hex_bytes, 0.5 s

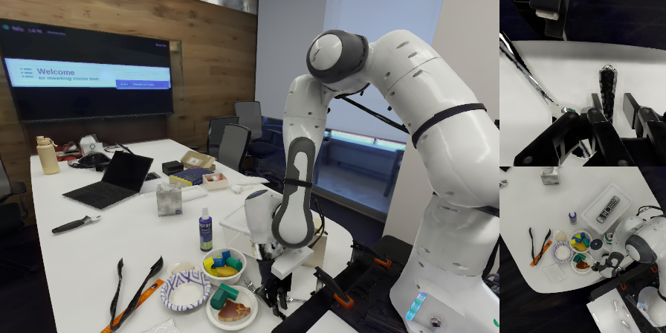R 107 617 530, 24 94 -25, -74 0 -67, 29. Camera 641, 1 33 94, 100 -3 0

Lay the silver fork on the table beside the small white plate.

8057FB841800800800A8C
